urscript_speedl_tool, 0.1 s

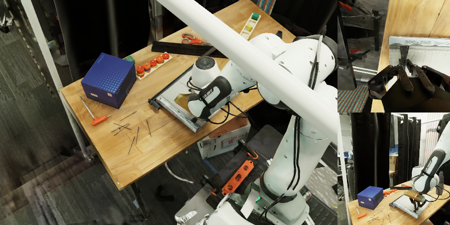R 122 1178 740, 0 100 0, -74 0 67, 14. Camera 1234, -1 84 54, 100 1 0

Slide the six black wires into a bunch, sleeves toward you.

speedl(in_tool([-0.008, 0.016, 0.011, -0.02, -0.04, -0.68]), a=5)
rq_move(214)
